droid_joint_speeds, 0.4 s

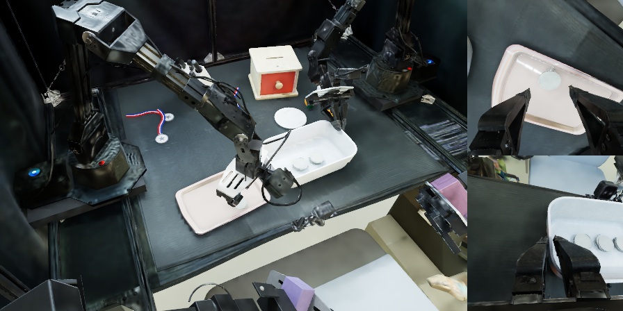R joints -10 12 46 71 65 -160, -144 -167 72, -86 8 -51, -3 98 20, 5. L joints -38 15 23 1 52 18, -215 174 39, 1 0 -100, -54 84 -1, 53. Camera -635 377 680, 62 -28 -73, -41 -91 0

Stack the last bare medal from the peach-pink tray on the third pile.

[0.00, 0.00, 0.00, 0.00, 0.00, 0.00, 0.99, -0.01, 0.04, 0.04, 0.00, -0.09, -0.01, 0.15]
